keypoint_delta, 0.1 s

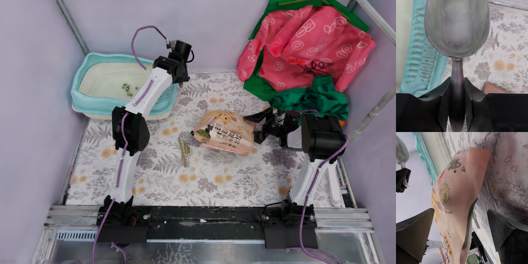R 203 899 561, -72 34 60, 14 93 -35, 84. L -91 764 717, -4 71 70, 99 -8 13, 18. Camera 959, -2 86 51, 100 2 0

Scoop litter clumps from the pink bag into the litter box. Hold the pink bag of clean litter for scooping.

R500500500499496502501504498 L538531504469491507505485512
